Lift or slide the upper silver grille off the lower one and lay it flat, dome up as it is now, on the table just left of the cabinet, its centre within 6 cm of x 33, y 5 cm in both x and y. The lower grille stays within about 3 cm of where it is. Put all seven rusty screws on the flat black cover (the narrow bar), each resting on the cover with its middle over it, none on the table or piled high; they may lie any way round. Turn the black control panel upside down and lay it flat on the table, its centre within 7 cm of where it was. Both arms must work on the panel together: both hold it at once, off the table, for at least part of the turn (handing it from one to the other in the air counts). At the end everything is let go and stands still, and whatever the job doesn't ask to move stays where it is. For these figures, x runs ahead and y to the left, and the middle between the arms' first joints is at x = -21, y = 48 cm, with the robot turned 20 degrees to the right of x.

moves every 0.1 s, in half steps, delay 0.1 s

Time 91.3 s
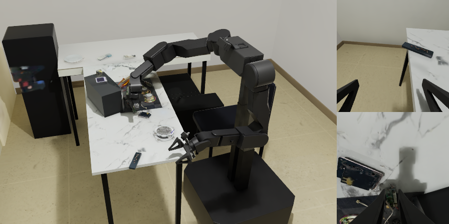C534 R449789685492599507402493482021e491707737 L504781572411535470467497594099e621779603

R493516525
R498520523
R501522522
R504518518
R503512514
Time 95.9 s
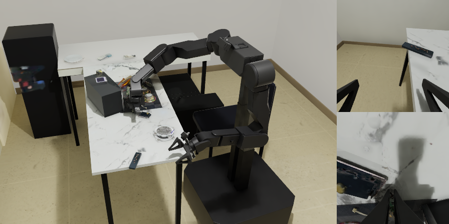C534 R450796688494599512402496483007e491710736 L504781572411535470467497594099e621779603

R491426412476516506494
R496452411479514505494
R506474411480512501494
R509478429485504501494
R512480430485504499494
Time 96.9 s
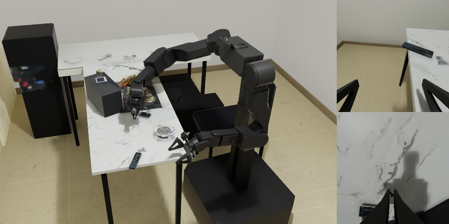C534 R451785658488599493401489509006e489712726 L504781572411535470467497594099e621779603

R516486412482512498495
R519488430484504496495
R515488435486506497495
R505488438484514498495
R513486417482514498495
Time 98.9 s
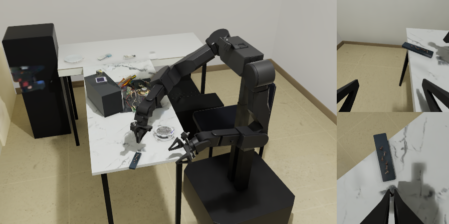C534 R460781598479590462410498544006e495725690 L504781572411535470467497594099e621779603

R490536475496514501495
R504526472494506498495
R500518483
R489518500
R489514507
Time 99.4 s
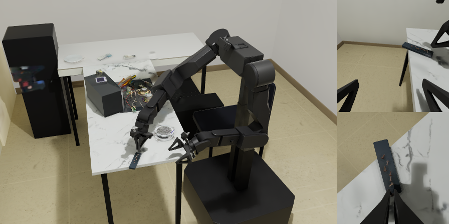C534 R460788593476588460413499550006e499727683 L504781572411535470467497594099e621779603

R495514502
R497510497
R497504497
R498506499
R498508499
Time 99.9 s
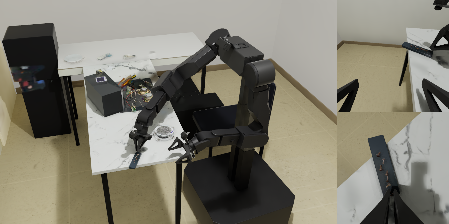C534 R459792594476589460414500551006e499728683 L504781572411535470467497594099e621779603

R498512499
R499514497
R498508499
hold
hold
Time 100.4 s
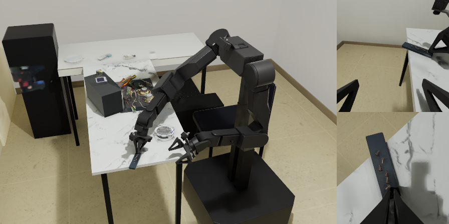C534 R459794594476588460414500551006e500729682 L504781572411535470467497594099e621779603

hold
R496498499
hold
hold
hold
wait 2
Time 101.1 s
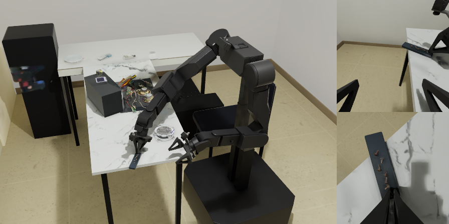C534 R459794594476588460414500551006e500729682 L504781572411535470467497594099e621779603

hold
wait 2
R498498499500500500531
R500498500500500500531
R498498499500500500524
R500496500500500500505
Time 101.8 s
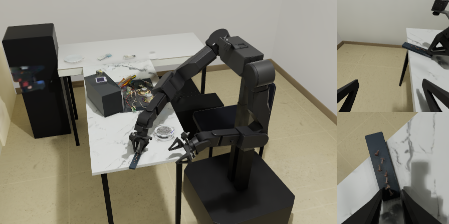C534 R459794594476589460414500551033e500729682 L504781572411535470467497594099e621779603

hold
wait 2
R502472507500502500500
R503446514500506500500
R515444535497510501500
R516462567498520499500
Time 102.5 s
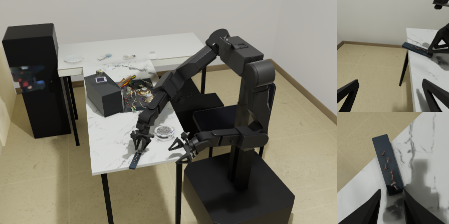C534 R462787595475589462416500555035e499730685 L504781572411535470467497594099e621779603

R523476578500522500500
R529498551501510498500
R536500543499508497500
R532496560501518498500
R535502580501522498500
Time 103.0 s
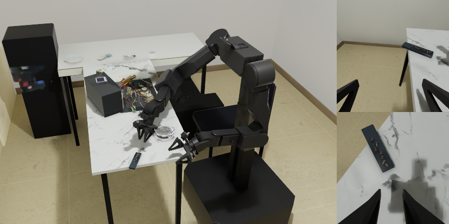C534 R466782606469589466426500567035e498734697 L504781572411535470467497594099e621779603

R524510564501514496500
R527506554501512496500
R529498561501520498500e514526545
R536502577501522498500e516526557
R530512559502514494500
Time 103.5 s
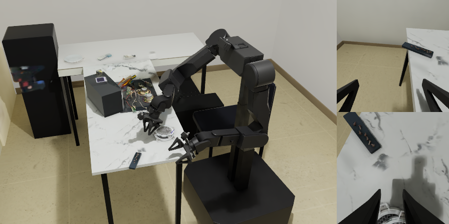C534 R472781621465590473440500580035e500739707 L504781572411535470467497594099e621779603

R522516550503508499500
R520518545502512501500
R528532552505512498500
R525536549506508496500
R520526539505506498500
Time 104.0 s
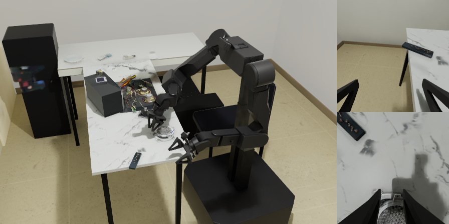C534 R476783630463590477450502586035e502743713 L504781572411535470467497594099e621779603

R512518532504504499500e493490519
R509524522e493490514
R508528518506498496500
R497518514
R501524515
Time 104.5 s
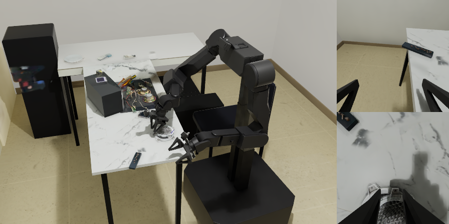C534 R479786633462590478452501587035e503744715 L504781572411535470467497594099e621779603

R501528515
R501530515504502495500
R507530515505502493500
R510526514505500493500
R509518512502500494500
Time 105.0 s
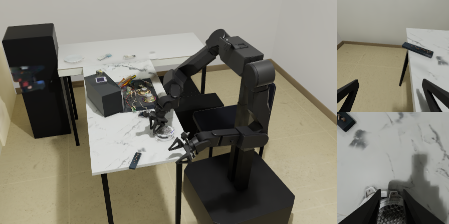C534 R478788633461589478452500587035e503744716 L504781572411535470467497594099e621779603

R509518512502502494500
R508518513503502492500
R509518512503500492500
R502512511
R500508513
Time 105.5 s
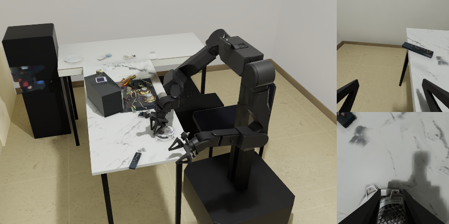C534 R479789633463590478451501587035e504744716 L504781572411535470467497594099e621779603

R499506510
R500506506
hold
hold
hold
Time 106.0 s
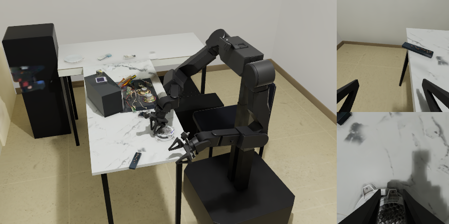C534 R479790635463591479452501588035e504744717 L504781572411535470467497594099e621779603

hold
R499508502
R499514502502502501500
R501518504
R501514498
R502512494
R502510494
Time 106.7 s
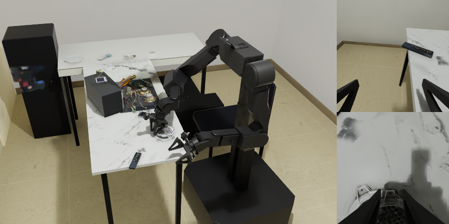C534 R478794636463591481453500588035e505746717 L504781572411535470467497594099e621779603

R503510491
R503510491
R503506491
R505502491
R505502491
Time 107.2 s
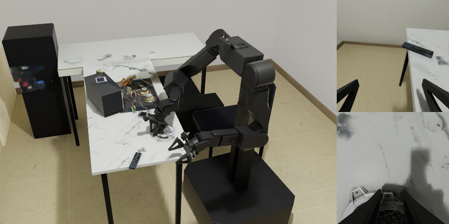C534 R478796636462591481453499588035e505746717 L504781572411535470467497594099e621779603

R505502491
R505502491
R505502491
R505502491
R505502491
R506502494
R506502494
R506502496
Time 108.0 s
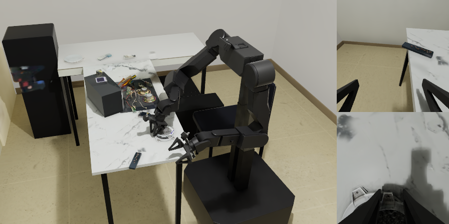C534 R478796636462591481453499588035e506747717 L504781572411535470467497594099e621779603

R505500498
hold
hold
hold
R502500501498500499465
R502500501498500499465
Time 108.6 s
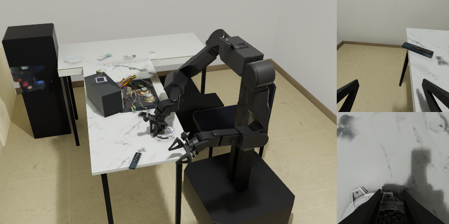C534 R478796635463591480453500588028e506747716 L504781572411535470467497594099e621779603

R499500502500500500479
R499500504500500500484
R497500503499500502484
R497500503499500502484
R499488502
R499476502
R496464501
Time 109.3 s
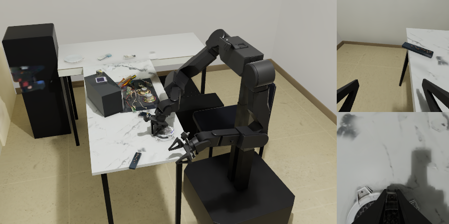C534 R479796635464591480452501588017e506747716 L504781572411535470467497594099e621779603

R487452500
R483460500499500508490
R472464501500500511490
R472470501500500511490
R472474501500500511490
